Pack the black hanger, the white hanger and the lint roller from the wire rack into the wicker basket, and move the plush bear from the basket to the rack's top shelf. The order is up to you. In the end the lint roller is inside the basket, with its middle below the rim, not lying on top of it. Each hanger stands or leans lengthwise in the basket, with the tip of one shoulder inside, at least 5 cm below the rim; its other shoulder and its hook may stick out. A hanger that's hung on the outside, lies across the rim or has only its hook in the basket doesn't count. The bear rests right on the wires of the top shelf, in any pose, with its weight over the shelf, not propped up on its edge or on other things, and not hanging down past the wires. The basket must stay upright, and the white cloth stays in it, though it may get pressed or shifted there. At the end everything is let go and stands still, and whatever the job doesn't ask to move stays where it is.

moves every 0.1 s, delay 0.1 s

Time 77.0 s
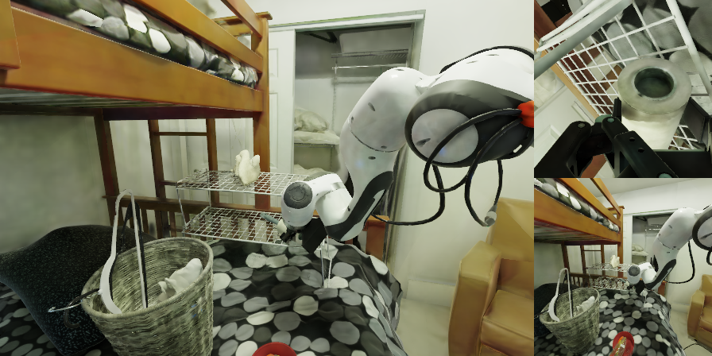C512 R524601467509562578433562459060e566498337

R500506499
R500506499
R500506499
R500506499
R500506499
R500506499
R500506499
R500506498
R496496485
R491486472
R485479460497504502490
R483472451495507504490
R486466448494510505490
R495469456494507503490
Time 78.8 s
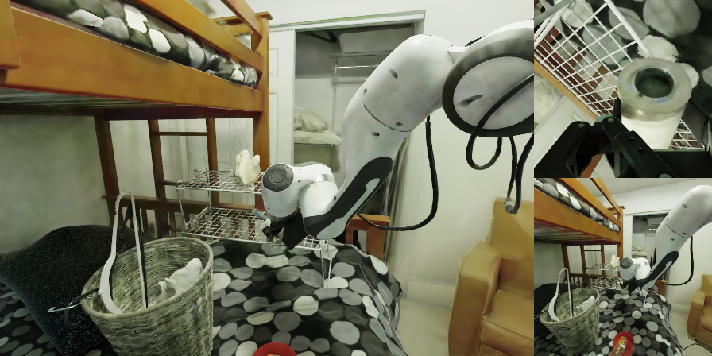C512 R510592450509570571420548463060e571489330

R494476459490508504490
R493475458489509505490
R491473454488510506490
R495476463491507503490
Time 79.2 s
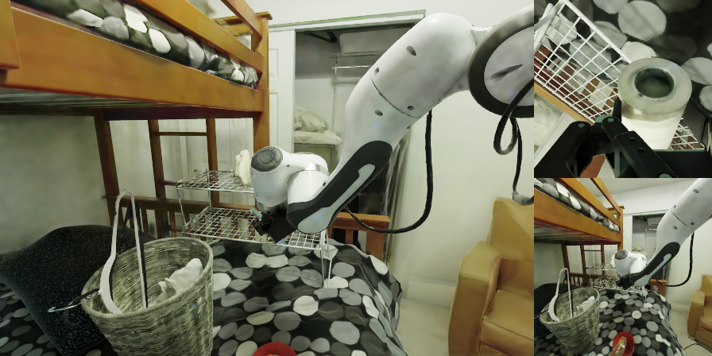C512 R505588442509575565414539467060e575486327

R493474463491507504490
R491473463490508505490
R486471459489510506490
R491475466491507503490
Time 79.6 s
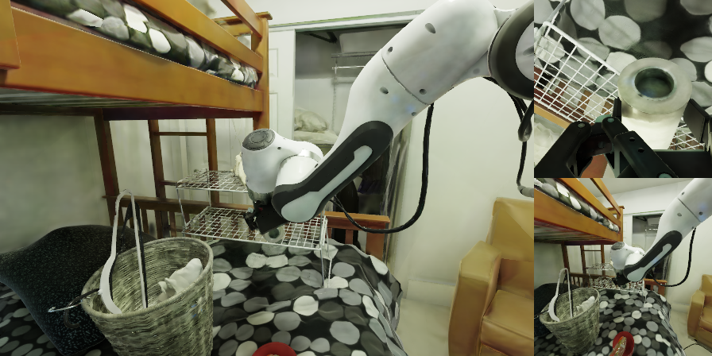C512 R499582432507582557408527473060e578483325

R490474465491507504490
R489474463490508505490
R486471459489509506490
R491475465491507504490
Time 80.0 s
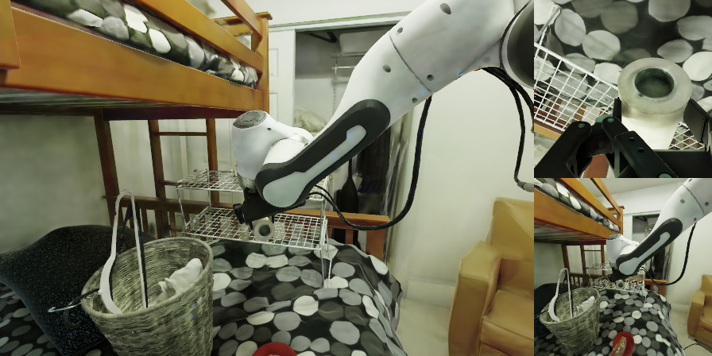C512 R493577426505586550405519477060e579482324

R490474463491508505490
R488474461490509506490
R485472457489510507490
R490476464491508504490
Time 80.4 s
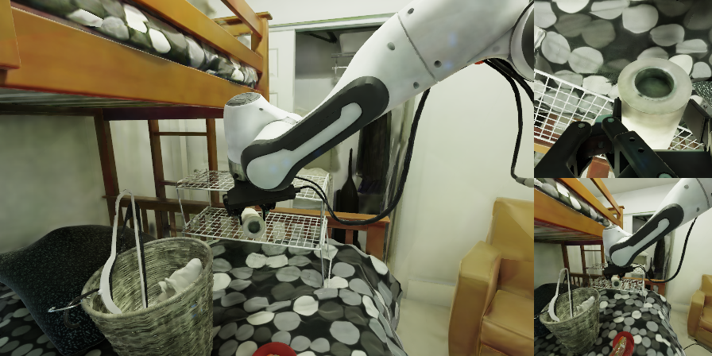C512 R486571417500591542401507485060e580481322

R490476463491508505490
R489476460490509506490
R486474456489511507490
R484471453488511508490
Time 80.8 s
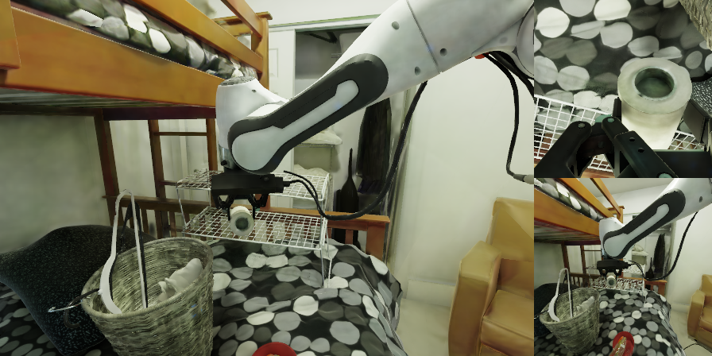C512 R479566409495594535400498493060e580480321

R483470451487512508490
R483471452487511508490
R483471453487511508490
R483471453488511508490
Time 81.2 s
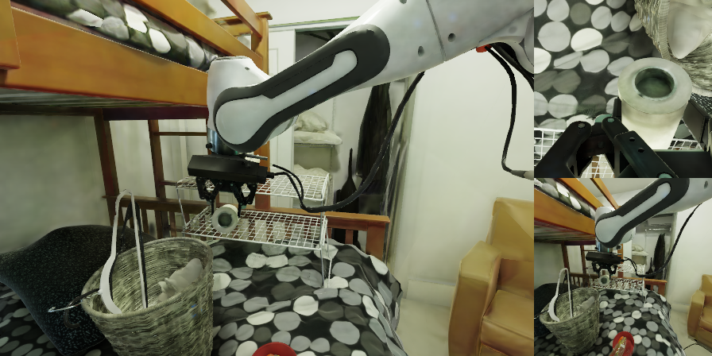C512 R470559398488596526401486505060e581480320

R483471452488511508490
R492477462490508505490
R492478461490508504490
R490477460489508505490
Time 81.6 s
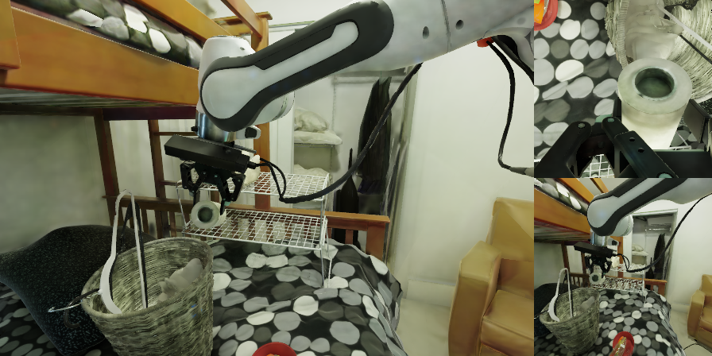C512 R464554390481596520404478515060e581479318

R486475455488509507490
R491478461490507505490
R490480458490507505490
R488482456489509506490
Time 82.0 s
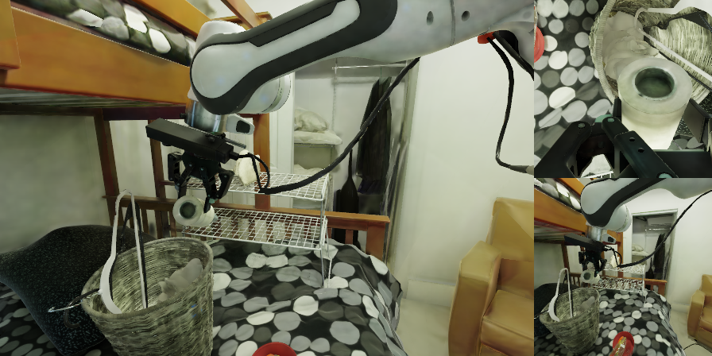C512 R457549382474596514408471526060e581479318

R485483453488509507490
R483490450486511508490
R481496449486513509490
R487500458488512507490
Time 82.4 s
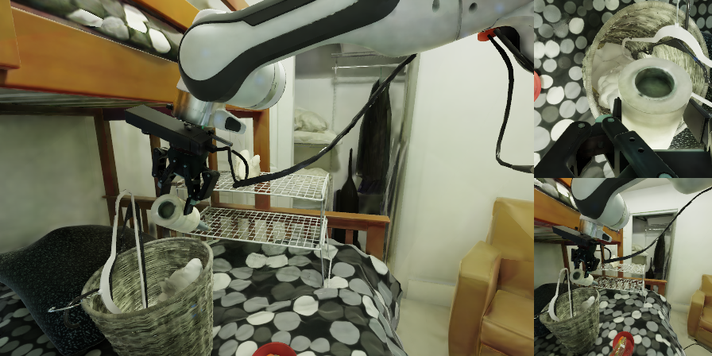C512 R450546371467594506414467539060e580479316

R488511461487513506490
R488521462485515506490
R493519470488512505490
R487520471486513504490
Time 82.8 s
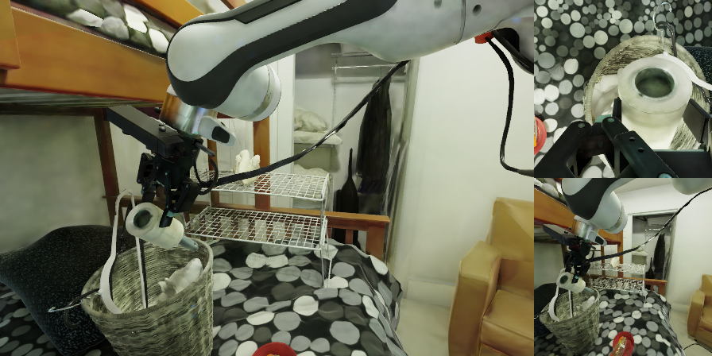C512 R443551362460592499424467557060e579480315

R481518470484515504490
R484512474487512503490
R478514477487512502490
R472515479486512502490
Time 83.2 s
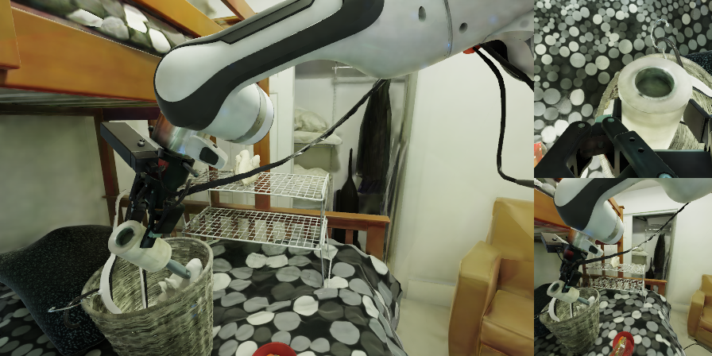C512 R438557357456590494434473570060e575482315

R472513481487511502490
R467516488485512501490
R464519493484514500490
R470514496486511500490
